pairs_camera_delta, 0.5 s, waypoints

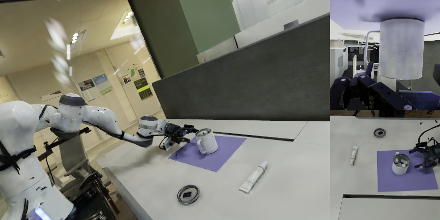R 153 136 860, 76 14 -64, 63 -41 66, 89. Camera 429, -39 -90 -19

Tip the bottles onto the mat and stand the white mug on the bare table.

position x=+59 y=+11 z=-41 rotation rx=+0.8 ry=-0.2 rz=+0.5 grip=-1
